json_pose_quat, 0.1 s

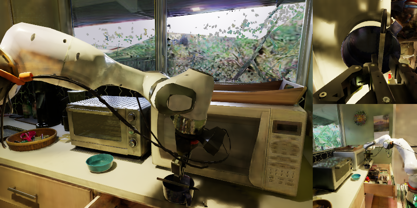R 598 -393 85, 2 18 -98, -100 -4 -3, 24. Camera 52 -625 438, 85 49 -19, 50 -87 -1
{"arm": {"position": [0.598, -0.393, 0.085], "rotation": [0.075, -0.719, 0.689, 0.055], "gripper": 0.024}}

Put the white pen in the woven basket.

{"arm": {"position": [0.599, -0.387, 0.062], "rotation": [0.072, -0.725, 0.682, 0.058], "gripper": 0.023}}
